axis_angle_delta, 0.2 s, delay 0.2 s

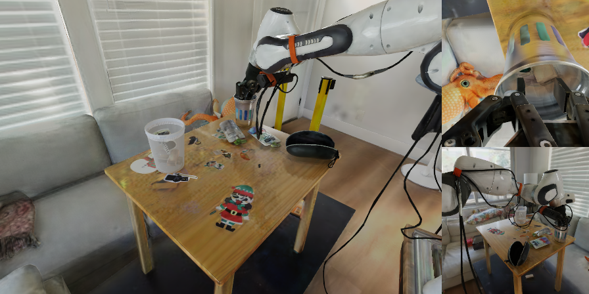R 769 -212 110, 38 -14 -91, 34 94 0, 38. Camera 326 588 444, 49 -70 -53, -82 -58 0

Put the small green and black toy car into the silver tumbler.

position: -1.0 0.4 4.5; rotation: -0.94 0.34 -0.01 0.3; gripper: 4.7
